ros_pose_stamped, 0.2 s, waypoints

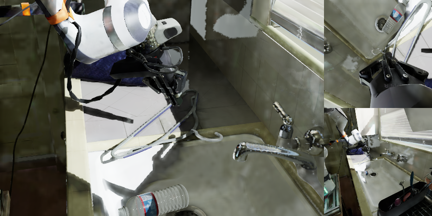R 535 317 121, 41 -6 -91, -61 73 -32, 11. Camera 253 -559 637, 23 83 -51, 96 -27 0
pose: {position: {x: 0.5354, y: 0.3169, z: 0.1214}, orientation: {x: -0.354, y: 0.911, z: -0.103, w: 0.184}}
gripper: {position: 0.0111}

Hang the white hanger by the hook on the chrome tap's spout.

pose: {position: {x: 0.5441, y: 0.3357, z: 0.0962}, orientation: {x: -0.358, y: 0.923, z: -0.044, w: 0.134}}
gripper: {position: 0.0400}
